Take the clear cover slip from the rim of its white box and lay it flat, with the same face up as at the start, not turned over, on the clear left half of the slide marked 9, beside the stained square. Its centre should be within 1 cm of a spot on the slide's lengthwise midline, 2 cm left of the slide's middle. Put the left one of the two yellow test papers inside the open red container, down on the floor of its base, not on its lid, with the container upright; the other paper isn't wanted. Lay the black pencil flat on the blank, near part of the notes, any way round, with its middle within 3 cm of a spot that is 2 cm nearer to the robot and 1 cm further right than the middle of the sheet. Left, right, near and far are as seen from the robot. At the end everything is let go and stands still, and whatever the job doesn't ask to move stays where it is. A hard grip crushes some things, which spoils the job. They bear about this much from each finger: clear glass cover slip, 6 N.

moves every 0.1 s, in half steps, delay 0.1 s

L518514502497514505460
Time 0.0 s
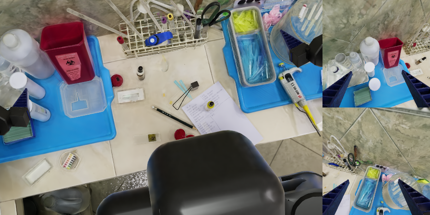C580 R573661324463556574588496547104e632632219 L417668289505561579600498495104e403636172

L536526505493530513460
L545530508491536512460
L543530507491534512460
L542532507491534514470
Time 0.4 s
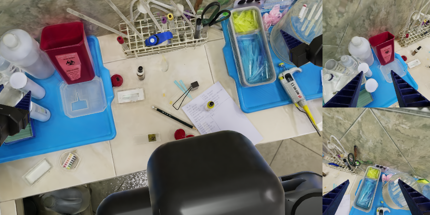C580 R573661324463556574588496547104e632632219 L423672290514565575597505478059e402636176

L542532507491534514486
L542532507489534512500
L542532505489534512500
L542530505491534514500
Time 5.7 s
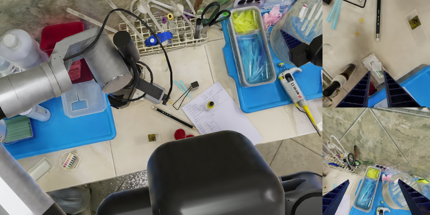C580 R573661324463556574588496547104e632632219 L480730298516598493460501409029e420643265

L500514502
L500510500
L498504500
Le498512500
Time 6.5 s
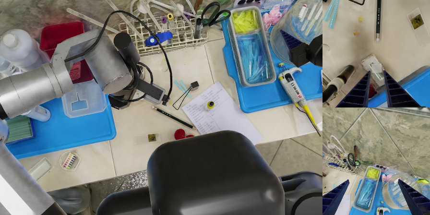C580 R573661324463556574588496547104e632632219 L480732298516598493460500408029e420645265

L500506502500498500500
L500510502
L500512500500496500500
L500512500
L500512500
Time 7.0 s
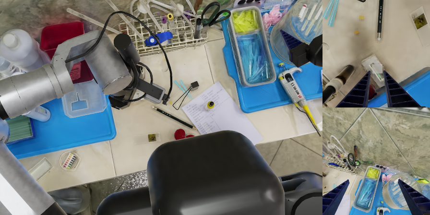C580 R573661324463556574588496547104e632632219 L480734298516598494462501408029e420646265

L500512500
L500508500
L500504500
hold
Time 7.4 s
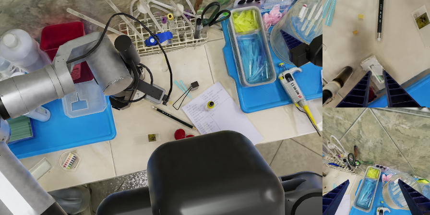C580 R573661324463556574588496547104e632632219 L480735298516598494462501408029e420647265

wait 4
L500502500500498500492
L500502500500498500492
L498502498500500500494
L498502498
hold
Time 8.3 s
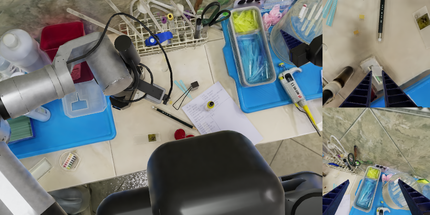C580 R573661324463556574588496547104e632632219 L480735298516598494463501407022e420647265

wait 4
L498498500
L498494500
L500488500
L500484500
L504472503
L504464503
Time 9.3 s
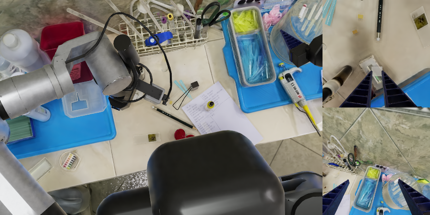C580 R573661324463556574588496547104e632632219 L480734298516598493463500407021e420646265

L504474503
L502488502
L502494502
L502494502
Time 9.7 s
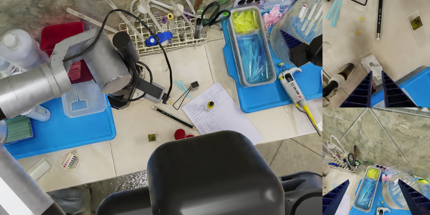C580 R573661324463556574588496547104e632632219 L480731298516598494463500407021e420645265

L502494502
L502494502
L502496502
hold
hold
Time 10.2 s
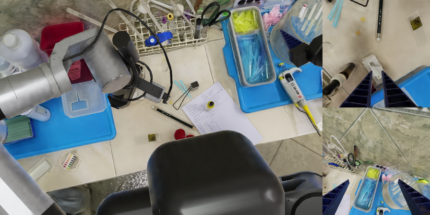C580 R573661324463556574588496547104e632632219 L480730298516598494462500407021e420644265

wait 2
L506496471500486500500
L510494441500472500500
L507496448500480500500
L507496448500480500500
L509496439500470500500
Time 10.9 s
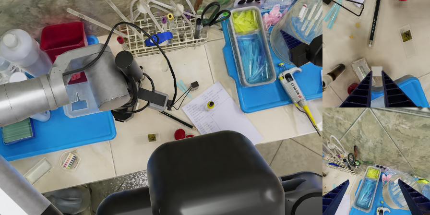C580 R573661324463556574588496547104e632632219 L482729290517598496475500403021e417642262

L509498447498480500500
L508500451500484500500
L508500453500480500500
L507502448500484500500
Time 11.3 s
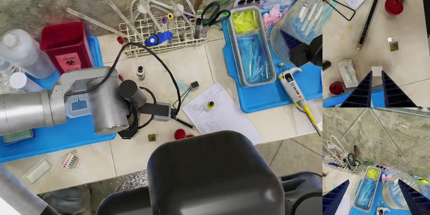C580 R573661324463556574588496547104e632632219 L483728280518598499495500400021e415640260

L504502462500486500500
L504508470500490500500
L504514482500492500500
L504516482498494500500
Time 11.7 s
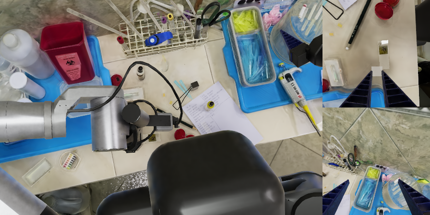C580 R573661324463556574588496547104e632632219 L485729272517598502506501400021e414639259

L501514484
L501512486500496500500
L502510488
L503510486498498500500
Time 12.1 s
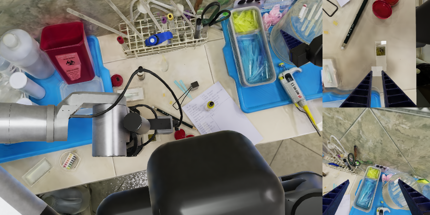C580 R573661324463556574588496547104e632632219 L485731270517598502510501400021e415640259

L502510488498496500500
L502510488
L502508490
L501504494
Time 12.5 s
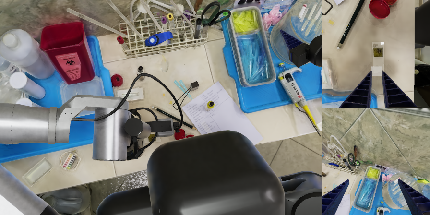C580 R573661324463556574588496547104e632632219 L485732269517598503511501401021e415641260

L501502496
L501502496
L501502496
L501502496
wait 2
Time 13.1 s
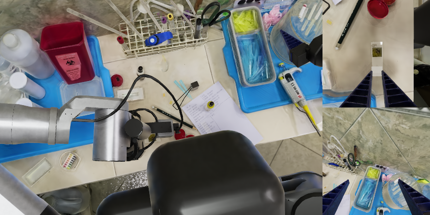C580 R573661324463556574588496547104e632632219 L485733268517598502511500401021e415641260

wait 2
L502508500
L502514500
L500516500
L500512500500502500500
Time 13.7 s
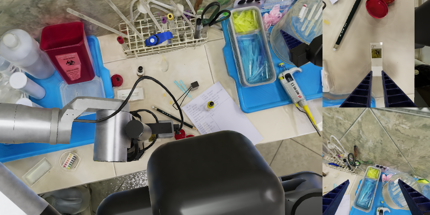C580 R573661324463556574588496547104e632632219 L485734268517598502511500401021e415642260

L500510500
L500510502
L500512502
L500510500
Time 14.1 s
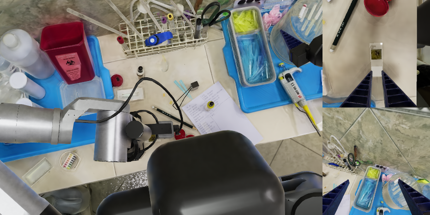C580 R573661324463556574588496547104e632632219 L485737268517598502510500401021e415643261

L500506500
hold
hold
hold
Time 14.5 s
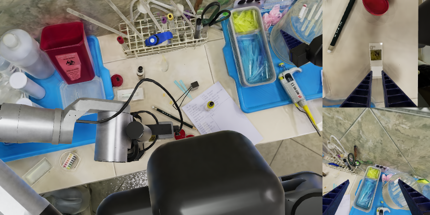C580 R573661324463556574588496547104e632632219 L485738267517598502510500401021e415644261

L500500502500500500510
L500500502500500500510
L500500500500500500506
hold
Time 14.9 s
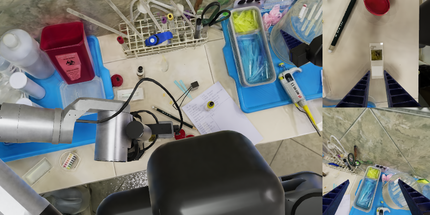C580 R573661324463556574588496547104e632632219 L485738268517598502510500401030e415644261

hold
hold
R482520486495492495460 L498476500
R463542474490482488460 L494454499
R459546471488480487460 L494450507
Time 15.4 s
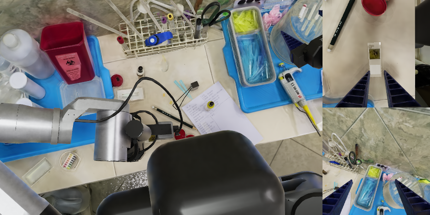C580 R571664322462558572586495550080e632632220 L485735267517598501511499401031e415643260

R459546471486482487460e509512543 L483452505502500500540
R458548469487482485462e510514551 L469446504502500500540
R457540471490480488479 L468450506502500500540
R463540472490482490494 L458456503502500500540
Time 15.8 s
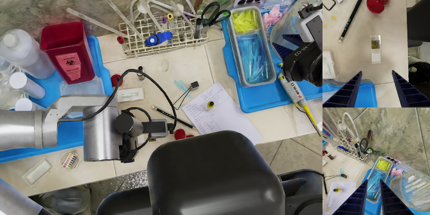C580 R563673316459568561578491562024e634632228 L481725267517598501510499401070e410636253

R463544472488482487500 L446458503502500500527
R461548469489482485500 L440458502502500500512
R475528481493488492500e500504537 L465474503
R475528481493488492500e498504538 L463476502502496500500
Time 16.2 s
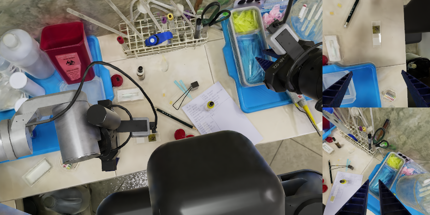C580 R555681311458575551569490571021e633630237 L471717267518598501510499400103e403632241

R464536478490484490500 L447468499502494498500
R459544471488480487500 L436464501502492498500
R461542473488482487500 L436466501502484498500
R461544473487482485500 L434468500503476496500
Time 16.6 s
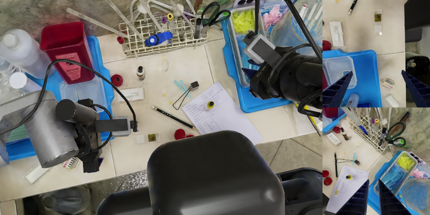C580 R548688306459581541560490579021e631629246 L460711267518598503514500401103e398630228

R460542475489480485500 L433468500501476494500
R479524485493490492500 L459482502501486496500
R478524487493492494500 L459482502503486496500
R464534484492486490500 L446476497501482496500
